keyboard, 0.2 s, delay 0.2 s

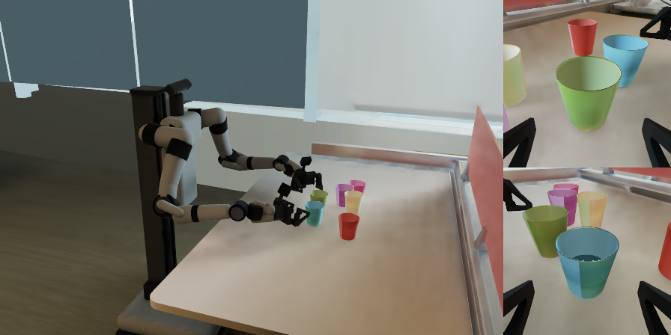R 182 740 1555, 81 17 56, 57 -1 -82, 89. L 256 747 1778, 28 18 -94, -96 0 -28, 89. Base. Camera 821, 0 34 94, 100 0 0

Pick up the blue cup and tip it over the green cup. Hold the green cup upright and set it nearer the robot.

esc
